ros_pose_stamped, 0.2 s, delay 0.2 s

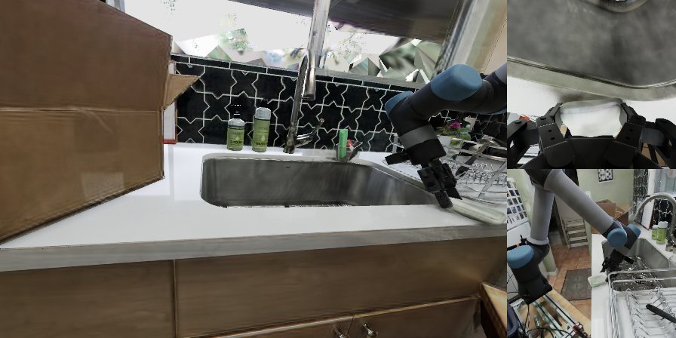R 302 -242 19, -59 27 -76, -42 -91 0, 63. Camera 484 432 215, 48 -81 -33, -84 -54 10
pose: {position: {x: 0.3020, y: -0.2417, z: 0.0195}, orientation: {x: -0.917, y: 0.201, z: 0.336, w: 0.075}}
gripper: {position: 0.0634}

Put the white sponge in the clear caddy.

pose: {position: {x: 0.3126, y: -0.2540, z: 0.0571}, orientation: {x: -0.922, y: 0.200, z: 0.325, w: 0.072}}
gripper: {position: 0.0233}
